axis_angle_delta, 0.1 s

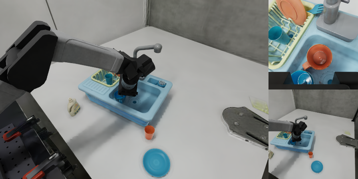R 533 -31 80, 36 51 -78, 68 -71 -15, 25. Camera 214 -394 568, 53 51 -68, 70 -72 0

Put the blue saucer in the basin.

position: 0.4 -0.1 0.2; rotation: -0.58 -0.82 -0.02 1.1; gripper: 2.1
